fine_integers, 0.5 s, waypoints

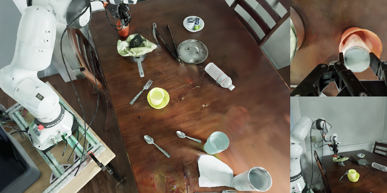R 654 236 104, 0 0 -100, 17 99 0, 47. Camera 46 -565 1088, 31 31 -90, 72 -70 0
65392,23596,10420,-2646,-31258,46,4695

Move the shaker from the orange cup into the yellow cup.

65498,23687,10552,-2676,-31278,35,264
